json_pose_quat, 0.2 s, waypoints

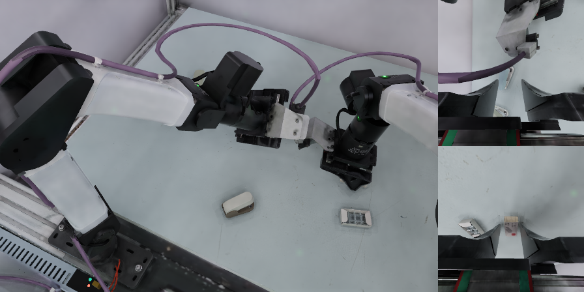R 370 -81 17, -4 10 -99, 98 18 -2, 47. L 361 115 101, 57 -55 -61, -80 -20 -57, 54. Camera -120 -2 704, 52 25 -82, 44 -90 0
{"right": {"position": [0.370, -0.081, 0.017], "rotation": [0.047, -0.642, -0.765, -0.027], "gripper": 0.047}, "left": {"position": [0.361, 0.115, 0.101], "rotation": [0.008, -0.636, 0.633, -0.442], "gripper": 0.054}}

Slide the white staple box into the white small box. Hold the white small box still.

{"right": {"position": [0.372, -0.081, 0.045], "rotation": [0.043, -0.647, -0.761, -0.028], "gripper": 0.054}, "left": {"rotation": [0.007, -0.636, 0.633, -0.442]}}
